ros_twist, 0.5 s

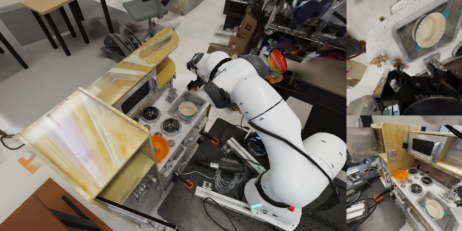R 608 -433 78, 37 7 -93, 37 91 21, 88. Camera 197 365 1027, 34 -46 -82, -81 -59 0

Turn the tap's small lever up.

twist: {linear: {x: 0.067, y: 0.065, z: 0.009}, angular: {x: -0.11, y: -0.37, z: 0.70}}
gripper: {position: 0.088}
